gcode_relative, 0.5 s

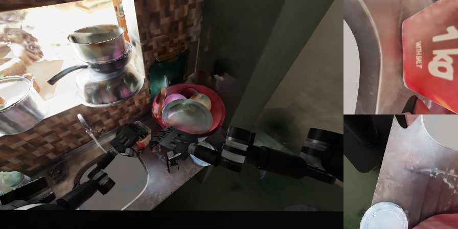R 412 14 183, -35 77 -54, 83 -1 -55, 112, tips -37 85 167, 53 202 220, 53 231 197, 53 250 165. L 595 190 34, -7 -97 -23, -99 4 13, 46, tips -23 -99 157, -29 -144 160, -36 -166 136, -35 -184 108. Base. Camera 113 -1 862, 66 1 -75, 1 -100 -1

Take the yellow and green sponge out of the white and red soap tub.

T1 G91 G1 X0.0 Y0.0 Z0.0 A0.0 B0.0 C0.0 S111.9
T2 G91 G1 X-0.6 Y3.2 Z-0.8 A0.1 B-0.1 C0.8 S46.1
